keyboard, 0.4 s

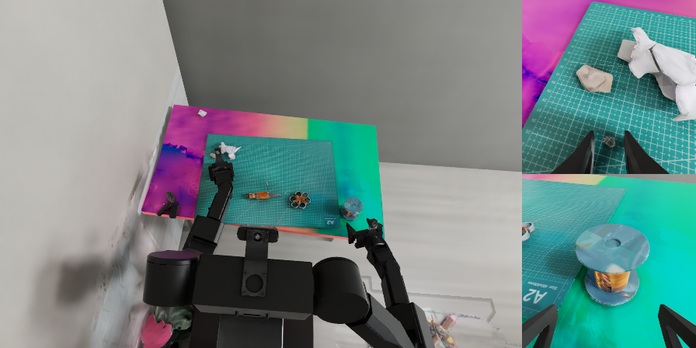R 410 1177 475, -23 38 90, 97 1 24, 84. L -157 1211 757, -19 64 75, 97 2 23, 24. Camera 1228, 2 86 51, 100 -2 0

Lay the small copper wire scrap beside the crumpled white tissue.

L> a6 r20 s15 e1 z4
